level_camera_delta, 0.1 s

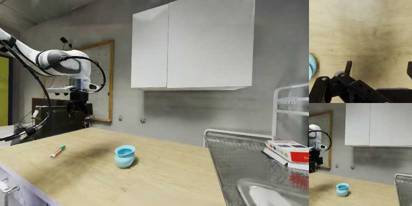R -378 120 500, -1 100 2, -95 -1 32, 88. Camera 325, 0 1 100, 100 -3 0

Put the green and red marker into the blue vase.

R467513528493495500500
